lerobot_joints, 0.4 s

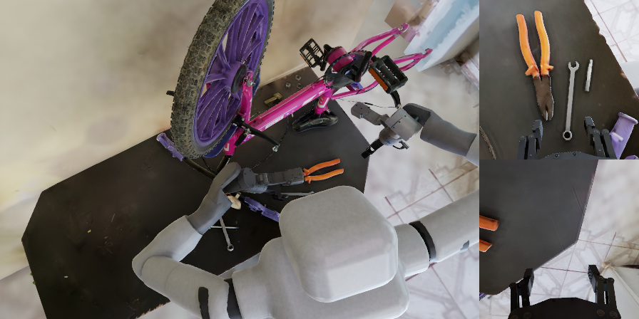R joints 97 80 -123 -115 97 62 -21, 317 -360 82, 11 -4 -99, 46 -88 9, 72. L joints -31 38 59 -118 -1 49 -56, 270 -25 86, -3 -57 -82, -99 13 -5, 57. Camera 36 151 1221, 31 -5 -95, -28 -96 -3
{"right_j1.pos": 97.3, "right_j2.pos": 80.3, "right_j3.pos": -122.8, "right_j4.pos": -115.1, "right_j5.pos": 97.2, "right_j6.pos": 61.5, "right_j7.pos": -20.9, "right_grip.pos": 99, "left_j1.pos": -31.2, "left_j2.pos": 37.9, "left_j3.pos": 59.0, "left_j4.pos": -117.9, "left_j5.pos": -0.7, "left_j6.pos": 49.2, "left_j7.pos": -56.3, "left_grip.pos": 78}

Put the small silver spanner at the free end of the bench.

{"right_j1.pos": 97.3, "right_j2.pos": 80.3, "right_j3.pos": -122.8, "right_j4.pos": -115.1, "right_j5.pos": 97.2, "right_j6.pos": 61.5, "right_j7.pos": -20.9, "right_grip.pos": 100, "left_j1.pos": -35.8, "left_j2.pos": 33.5, "left_j3.pos": 65.0, "left_j4.pos": -115.0, "left_j5.pos": 2.7, "left_j6.pos": 51.6, "left_j7.pos": -58.8, "left_grip.pos": 77}
